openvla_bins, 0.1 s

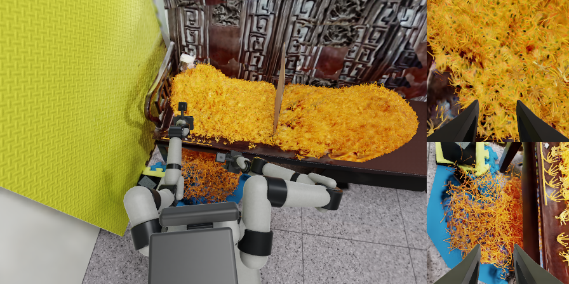R 51 102 1240, -57 10 82, 16 -96 23, 32. L -136 -124 1359, 17 -34 93, 99 6 -16, 37. Camera 1227, -2 -48 -88

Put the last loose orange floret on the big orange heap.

128 128 128 128 128 128 96 117 130 130 124 125 124 107
